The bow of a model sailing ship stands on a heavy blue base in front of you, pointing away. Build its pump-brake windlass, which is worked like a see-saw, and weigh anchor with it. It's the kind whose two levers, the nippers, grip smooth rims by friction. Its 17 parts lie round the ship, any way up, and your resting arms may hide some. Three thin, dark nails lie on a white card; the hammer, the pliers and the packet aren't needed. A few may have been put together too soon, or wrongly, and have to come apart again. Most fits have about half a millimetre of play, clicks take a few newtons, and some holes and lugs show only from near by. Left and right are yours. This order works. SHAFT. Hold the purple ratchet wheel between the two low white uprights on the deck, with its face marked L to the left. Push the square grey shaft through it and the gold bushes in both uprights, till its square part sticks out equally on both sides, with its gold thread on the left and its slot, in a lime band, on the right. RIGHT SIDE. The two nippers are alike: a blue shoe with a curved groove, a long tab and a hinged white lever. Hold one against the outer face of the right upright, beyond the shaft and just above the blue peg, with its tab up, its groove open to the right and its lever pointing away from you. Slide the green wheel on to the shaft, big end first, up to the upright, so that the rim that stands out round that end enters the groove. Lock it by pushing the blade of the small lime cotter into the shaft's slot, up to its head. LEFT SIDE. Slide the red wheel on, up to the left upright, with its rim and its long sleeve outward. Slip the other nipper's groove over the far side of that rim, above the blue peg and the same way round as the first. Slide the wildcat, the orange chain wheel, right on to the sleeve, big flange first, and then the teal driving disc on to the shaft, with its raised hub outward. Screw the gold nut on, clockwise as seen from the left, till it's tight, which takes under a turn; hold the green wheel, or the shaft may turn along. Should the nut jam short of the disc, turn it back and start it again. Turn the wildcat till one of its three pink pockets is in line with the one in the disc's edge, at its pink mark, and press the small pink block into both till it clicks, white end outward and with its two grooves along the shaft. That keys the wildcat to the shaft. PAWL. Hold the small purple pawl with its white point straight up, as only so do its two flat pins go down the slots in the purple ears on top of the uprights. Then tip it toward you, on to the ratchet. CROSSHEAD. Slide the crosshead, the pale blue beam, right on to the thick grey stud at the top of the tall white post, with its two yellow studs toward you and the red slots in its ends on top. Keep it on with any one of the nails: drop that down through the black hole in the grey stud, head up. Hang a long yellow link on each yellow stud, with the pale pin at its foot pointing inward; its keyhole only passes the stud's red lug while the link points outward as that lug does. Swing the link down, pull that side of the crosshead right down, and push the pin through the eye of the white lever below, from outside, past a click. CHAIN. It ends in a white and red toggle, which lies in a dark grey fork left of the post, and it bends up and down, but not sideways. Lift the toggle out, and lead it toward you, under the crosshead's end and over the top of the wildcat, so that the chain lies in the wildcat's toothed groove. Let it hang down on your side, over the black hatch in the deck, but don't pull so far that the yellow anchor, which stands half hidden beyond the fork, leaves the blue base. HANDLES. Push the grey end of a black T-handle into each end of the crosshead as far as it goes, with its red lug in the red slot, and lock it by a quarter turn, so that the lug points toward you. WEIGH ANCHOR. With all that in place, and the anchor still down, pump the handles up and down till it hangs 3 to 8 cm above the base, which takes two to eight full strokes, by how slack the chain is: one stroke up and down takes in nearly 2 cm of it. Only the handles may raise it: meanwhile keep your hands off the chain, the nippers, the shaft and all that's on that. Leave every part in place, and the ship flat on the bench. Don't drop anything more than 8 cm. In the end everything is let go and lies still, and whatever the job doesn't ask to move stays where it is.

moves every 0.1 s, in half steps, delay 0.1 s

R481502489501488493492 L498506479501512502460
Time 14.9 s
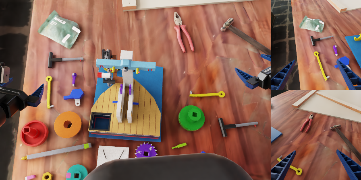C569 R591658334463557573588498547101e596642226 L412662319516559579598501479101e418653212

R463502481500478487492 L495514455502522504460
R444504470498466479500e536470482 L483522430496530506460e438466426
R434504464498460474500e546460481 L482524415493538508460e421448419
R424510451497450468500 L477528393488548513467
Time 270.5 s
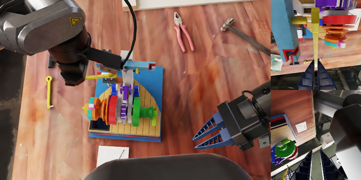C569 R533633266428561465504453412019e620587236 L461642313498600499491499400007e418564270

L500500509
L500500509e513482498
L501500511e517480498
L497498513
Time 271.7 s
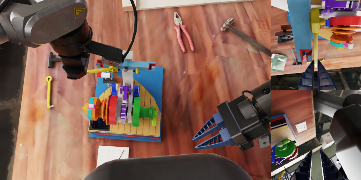C569 R533633266428561465504453412019e620587236 L461642318499600500492500400007e421561270

hold
L504512500497502486494
L511522499496502471494
L513530495495498464494
L515532495495500464494
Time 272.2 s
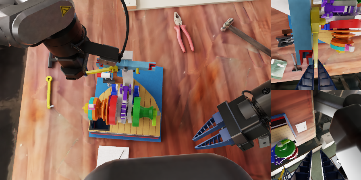C569 R533633266428561465504453412019e620587236 L463645318512599499491500400007e417564270

L518534495496500466494
L518532495496498466494
L521530494495498464494
L522530495495498464494
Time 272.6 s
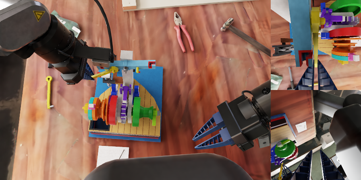C569 R533633266428561465504453412019e620587236 L467651317537593497490500400007e408572267

L525528496496498466494
L525526496496498466494
L525522496494498467494
L523518497495498473494
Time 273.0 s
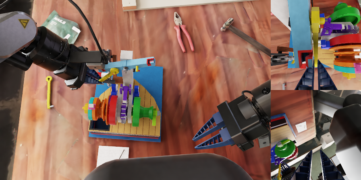C569 R533633266428561465504453412019e620587236 L473657317559581495491500400007e403582266

L515512499497500481494
L513508498497500486494
L513508498497498486494
L513508498498500487494
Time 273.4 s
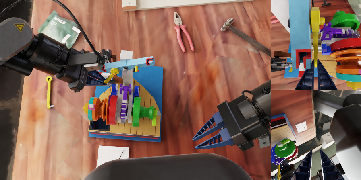C569 R533633266428561465504453412019e620587236 L476659316569572493491500400007e401588266

L509506500499500489494
L508504498499500489494
L510506497499498489494
L510506497499498489494
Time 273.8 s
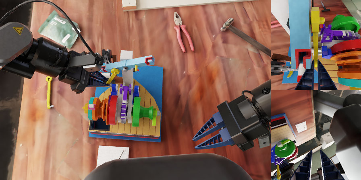C569 R533633266428561465504453412019e620587236 L478660316575566493491500400007e401592265

L508504498498500492494
L502502499
hold
hold
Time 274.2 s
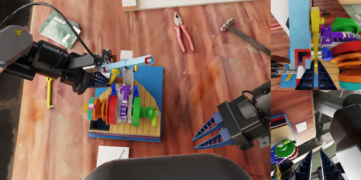C569 R533633266428561465504453412019e620587236 L479661316578562493491500400007e401595265

hold
L500502500
L502502499498500496494
L506502499498500492494
L506502499498500492494
L508502498499500489494
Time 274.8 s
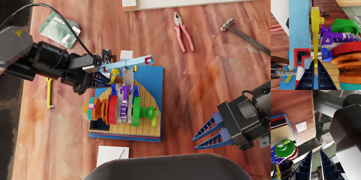C569 R533633266428561465504453412019e620587236 L480661316580560492491499400007e401596265

L509502500499500489494
L508504498497500490494
L507502501499500489494
L509502500499498489494
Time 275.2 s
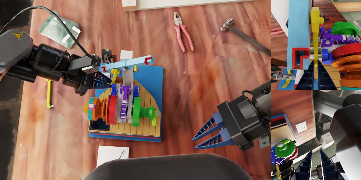C569 R533633266428561465504453412019e620587236 L482661316584554492490499400007e402600265

L508502498498498492494
L509502500
L509502500500500496494
L506500499
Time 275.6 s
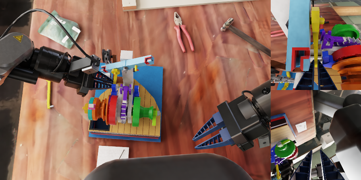C569 R533633266428561465504453412019e620587236 L483661316586550492491499400007e402602265

L504500500
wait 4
L500500500
L497500499501500502494
L496500500
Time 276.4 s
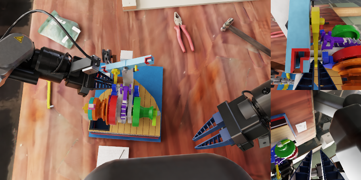C569 R533633266428561465504453412019e620587236 L483661316587549492491499400007e402602265

L493500499
L494500501499500503514
L496500500499500503509
L496500502500500500506
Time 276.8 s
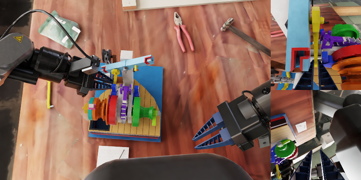C569 R533633266428561465504453412019e620587236 L483661316586550492491499400013e402602264

hold
hold
hold
L480486501
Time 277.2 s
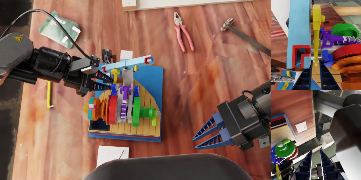C569 R533633266428561465504453412019e620587236 L482661316586550492491499400016e402602264

L459474503
L437478509510508511500
L431486506521516519500
L426506504533528530515
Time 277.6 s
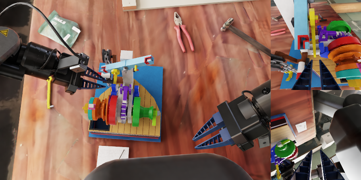C569 R533633266428561465504453412019e620587236 L473658316584554490486503401016e400598263

L420524498541536540515
L420534501542542544509
L412540504543546545500
L412544504543548545500
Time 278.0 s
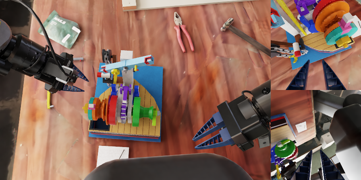C569 R533633266428561465504453412019e620587236 L454665316557581490451524416031e397590262

L411542507542550544500e479486481
L412544509540550543500e477494478
L415544509539548541500
L420542507535546538500
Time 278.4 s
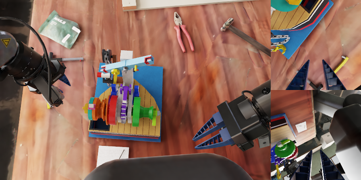C569 R533633266428561465504453412019e620587236 L436674319526596503417524450031e393587258

L424540505532544536500
L435534504526536529500
L443530502522532525500
L453526501520528521500
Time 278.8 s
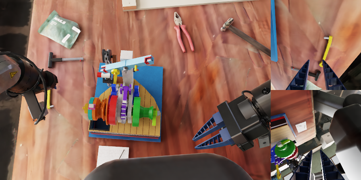C569 R533633266428561465504453412019e620587236 L423680321509598518404513476031e390585254

L460522500516522519500
L477514498507510510500
L492506497e494510492
Le495508496
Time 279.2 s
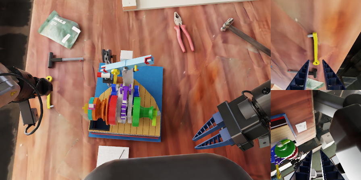C569 R533633266428561465504453412019e620587236 L417683321502597526401504490031e387586251

hold
hold
hold
hold
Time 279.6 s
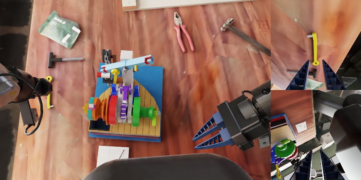C569 R533633266428561465504453412019e620587236 L417684321502597526401504489031e387587250

hold
L502512504
L504524507502502499500
L501528506
L496526502
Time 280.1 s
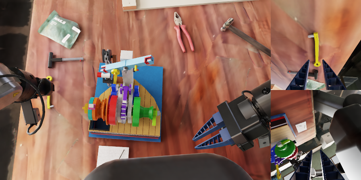C569 R533633266428561465504453412019e620587236 L418686322502596527401505490031e388588251

L498516501
L498514501
L497514504
L496514502
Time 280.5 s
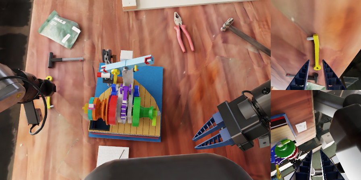C569 R533633266428561465504453412019e620587236 L418690323502596527401505491031e388590252

L496512502
L498512501
L498514501
L498512501
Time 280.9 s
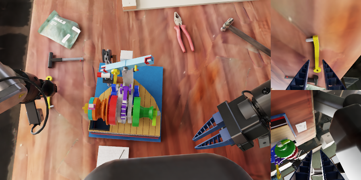C569 R533633266428561465504453412019e620587236 L418692323502596527401505491031e389592253

L496506500
L497502499
L497502499500500500469
L497502499500500500469
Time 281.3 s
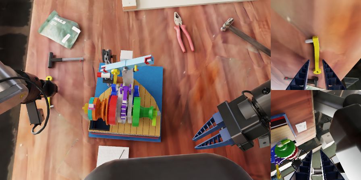C569 R533633266428561465504453412019e620587236 L418693324502596527401505491024e389592253

L496502497500500500483
L496502497500500500492
L497502499498500501493
L499502498498500501493
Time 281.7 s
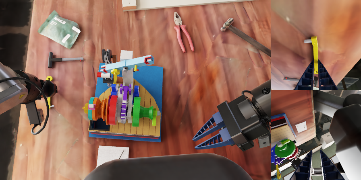C569 R533633266428561465504453412019e620587236 L418693324503596527401505491009e389592253

hold
hold
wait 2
R493496508495510494500 L499476498
R486490516490522489500 L499452498
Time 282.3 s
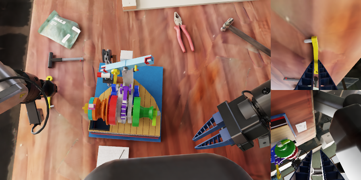C569 R533633266428561466502452412019e620586236 L417692323502597526401505490009e389591253

R480486522486530487500 L511428499498488496493
R478486523483536484500 L521420489491476491493
R473482527480544479500 L540422468482458487493
R471480531478548475500 L554426452477442485493
